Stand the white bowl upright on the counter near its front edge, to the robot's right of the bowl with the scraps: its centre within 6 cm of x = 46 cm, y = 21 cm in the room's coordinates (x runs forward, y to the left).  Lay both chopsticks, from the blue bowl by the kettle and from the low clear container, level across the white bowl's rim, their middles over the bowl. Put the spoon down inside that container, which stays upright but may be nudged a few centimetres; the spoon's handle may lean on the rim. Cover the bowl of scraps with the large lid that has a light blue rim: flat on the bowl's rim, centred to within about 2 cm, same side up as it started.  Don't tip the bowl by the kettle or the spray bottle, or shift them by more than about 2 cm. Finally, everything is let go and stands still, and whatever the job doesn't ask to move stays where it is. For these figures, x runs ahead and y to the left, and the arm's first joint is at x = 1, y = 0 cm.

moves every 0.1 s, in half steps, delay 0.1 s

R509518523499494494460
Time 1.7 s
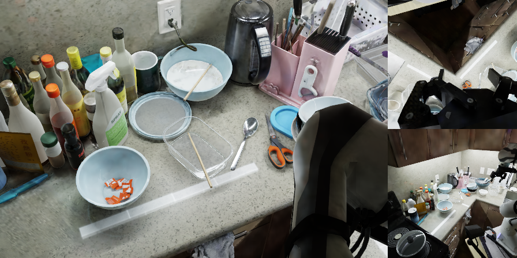C550 R557663341489598514410484541088e512597224

R518536545497488488460
R534566582495476477460
R547592610491468470460
R555608631488462465467
R561616641487460463477
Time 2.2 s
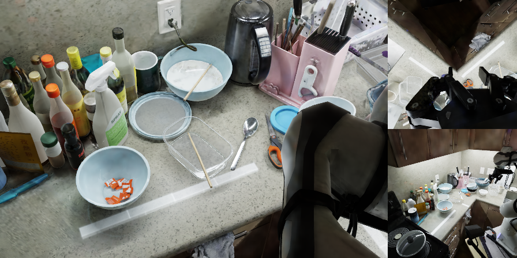C550 R562674353500599512405496530048e516593236

R566614649486458462486
R569610655488458461495
R570608656488458461500
R570608659488458461500
R570612656487460463500
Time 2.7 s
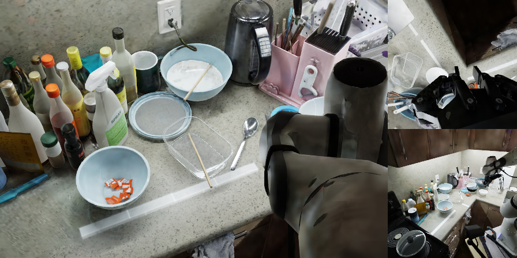C550 R572696378521597508402521505034e523589267

R571614654488462465500
R575624644490466469500
R577630636493470469500
R573624608495480477500
R570614584499488484500
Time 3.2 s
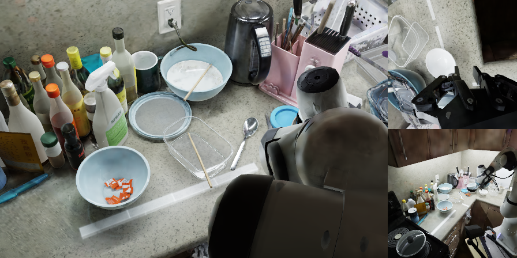C550 R583719399537592508409538482034e529596297

R553572556501494490500
R537532541502498492500
R522502529503500493500
R515488524504500495500
R512486516504500495500
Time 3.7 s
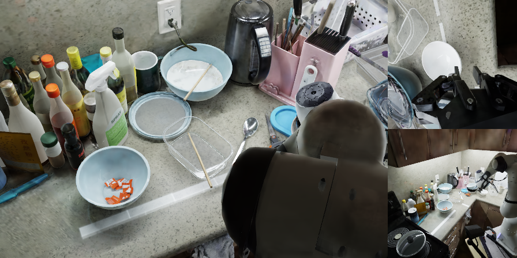C550 R589730404539592508411540479034e532603309

R510488513
R508492509
R506496506
hold
hold
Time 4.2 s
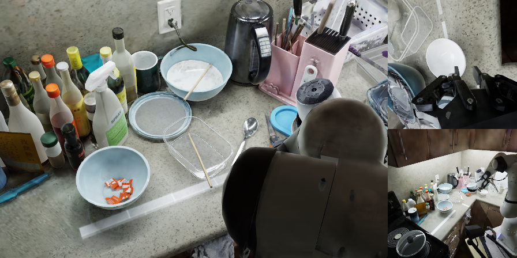C550 R590728406541591509412542480034e532603309

hold
hold
hold
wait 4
R506524501
R509542504
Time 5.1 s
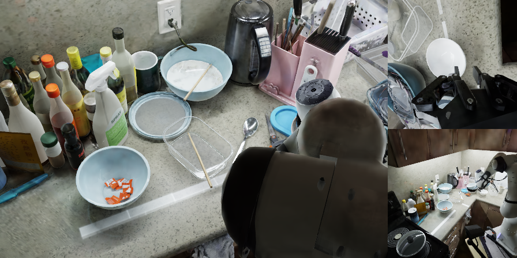C550 R590729406541591509412542480034e532604310

R511544503
R513546506
R514540508
R514534508
R513530506
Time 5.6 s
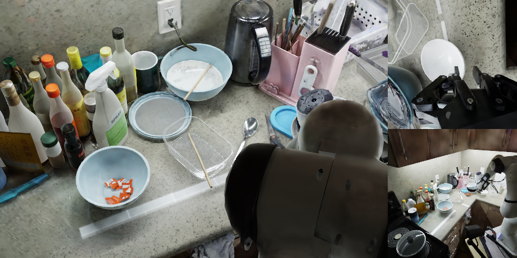C550 R592737406541591509412542480034e534608314

R513524506
R512520504
R512518504
R511518503
R511518503
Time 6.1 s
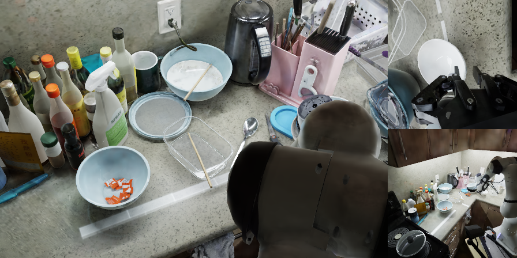C550 R594741407541591509412542480034e534610317

R508514502
R507508503
R506502501
R504500500
hold
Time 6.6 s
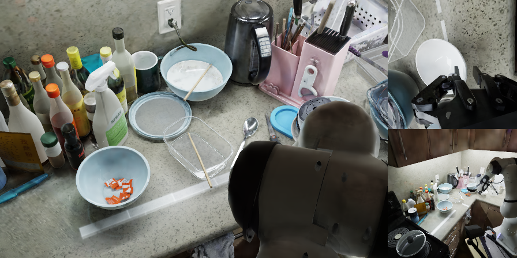C550 R594743408541591509412542480034e535612318

hold
hold
R502500499501500502466
R502500499501500502466
R499500498500500500469
R496500498498500501478
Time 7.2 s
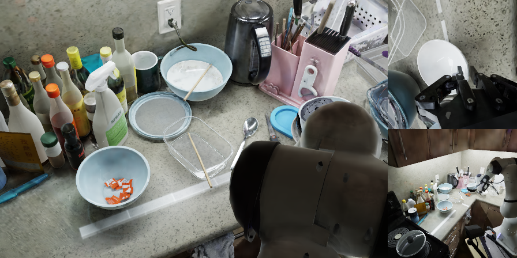C550 R595743407542590509412543480012e535612318

R494500499498500501488
R494500499498500501495
R490470495500500500495
R481438493500498500495
R452400487500496500495
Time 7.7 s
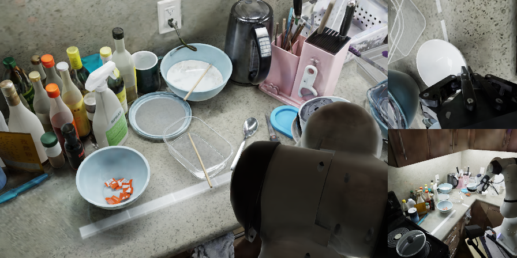C550 R594742408541591510412542480005e534610316

R425368478497494499495
R386374467496488500495
R353390459494484499495
R332418453493482500495
R327440452493482500495
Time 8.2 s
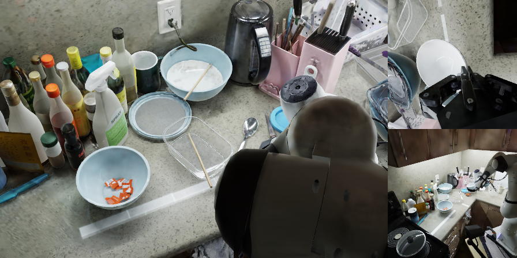C550 R575724410540590515413543474005e529601306

R329452448494484499495
R334458445496484498495
R340462439496484498495
R341464433496486498495
R346468426498486497495
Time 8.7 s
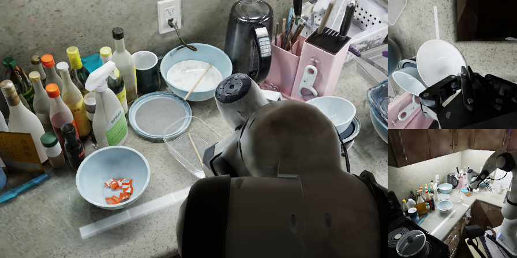C550 R542719405537591518417541463005e520595296

R349470422498486497495
R351474418498486497495
R353478414497486495495
R357480412499486494495
R358482411499486494495
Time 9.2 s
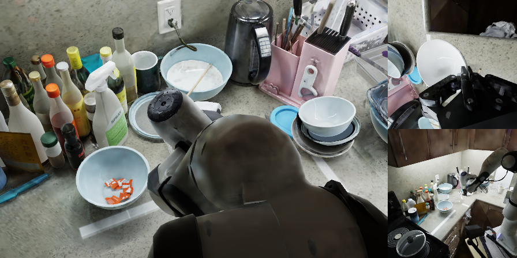C550 R510718395535591522421541454005e514592288

R361488412500486496495
R363492415500486496495
R381526421500488496495
R398556429500490496495
R436580446499496494495
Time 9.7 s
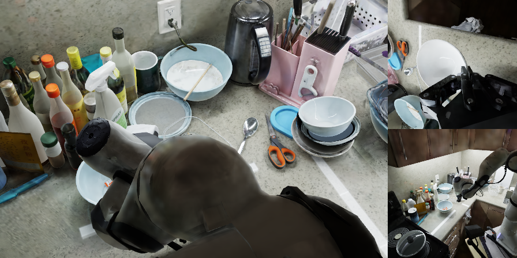C550 R482721382533591526427542446005e509591285

R464594464
R485572483
R494544494
R497514502
R496496509
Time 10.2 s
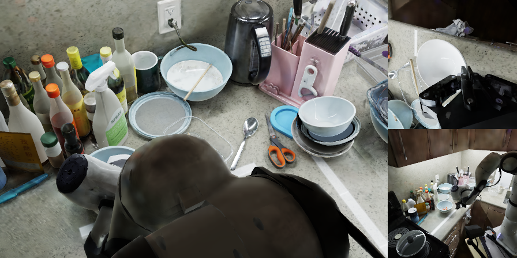C550 R477734376535591524428542445005e506594291

R498490508
R499492506
hold
hold
hold
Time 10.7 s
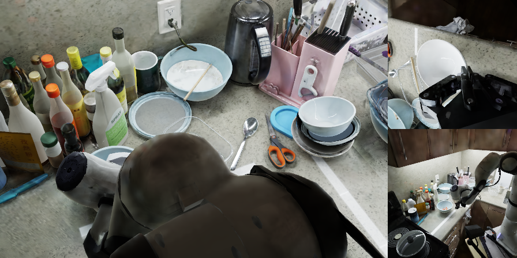C550 R477733378534590525428543445005e506594292

hold
R503498498
R503498498
R503498498
R503498498
R503498498
R503498498
R503516498
R503528498500504500495
R502540496
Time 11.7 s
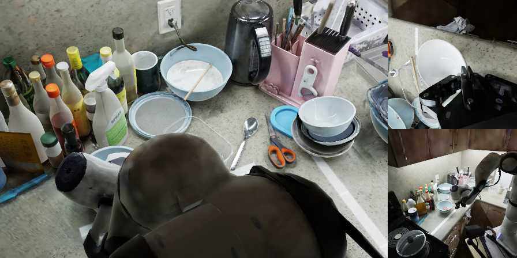C550 R477733378535590526428544446005e506594292

R499546498498506501495
R496546498
R492542502
R490538506497504502495
R488532507
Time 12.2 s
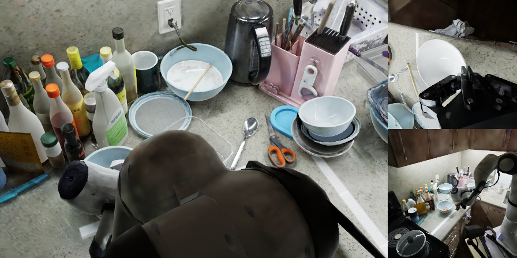C550 R479738376537590525427544448005e505595295

R487532510
R489534509
R489530509
R489524509
R487520510
